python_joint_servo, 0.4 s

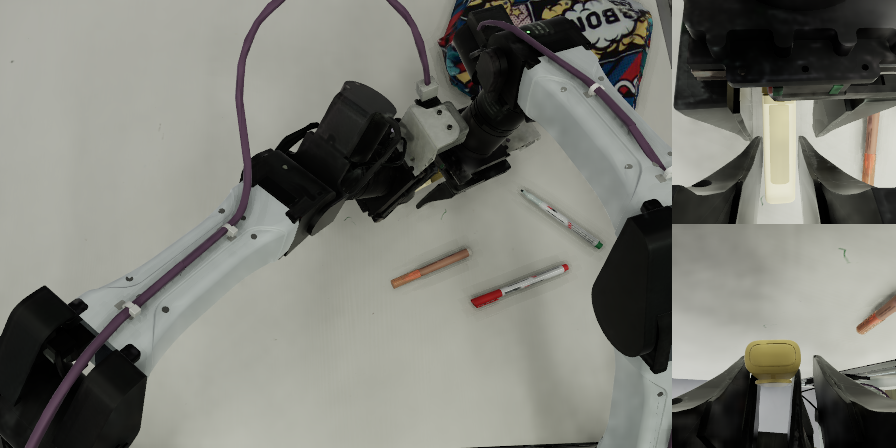R joints 14 131 110 -73 -19 77, 384 -115 68, -16 31 -94, -89 -46 0, 45. L joints -41 123 93 -16 19 14, 379 -93 81, 27 -69 -67, -90 -43 8, 23. Camera 143 0 758, 27 -1 -96, -4 -100 -1
right.servo_j([0.237, 2.292, 1.919, -1.281, -0.329, 1.342])
right.gripper.move(0.045)
left.servo_j([-0.712, 2.144, 1.622, -0.283, 0.340, 0.237])
left.gripper.move(0.023)

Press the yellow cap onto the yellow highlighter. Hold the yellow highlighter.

right.servo_j([0.207, 2.300, 1.928, -1.283, -0.273, 1.342])
left.servo_j([-0.712, 2.140, 1.620, -0.342, 0.335, 0.234])
left.gripper.move(0.000)
